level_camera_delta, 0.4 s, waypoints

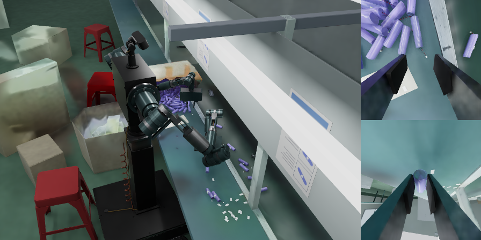R 150 1203 1327, -3 77 -63, 100 0 -5, 17. L 72 1191 1918, 0 97 24, 100 2 -4, 39. Camera 1269, 0 56 83, 100 0 0

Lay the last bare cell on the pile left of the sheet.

R508494582500572500483 L516490416498573501501
